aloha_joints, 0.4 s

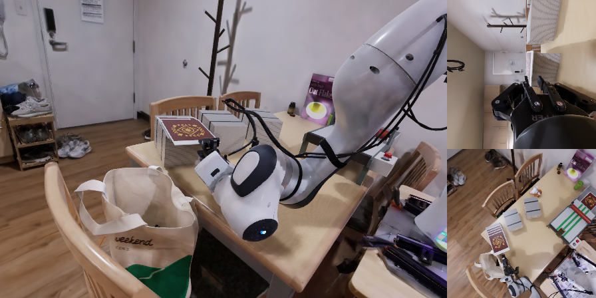R joints 67 54 -18 -98 -92 107 64, 607 372 135, 92 -39 0, 0 0 -100, 31. Camera 152 821 439, 58 -70 -42, -71 -68 15
[1.169, 0.936, -0.308, -1.718, -1.614, 1.872, 1.110, 0.35]

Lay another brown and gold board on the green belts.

[1.168, 0.934, -0.307, -1.722, -1.620, 1.876, 1.115, 0.35]
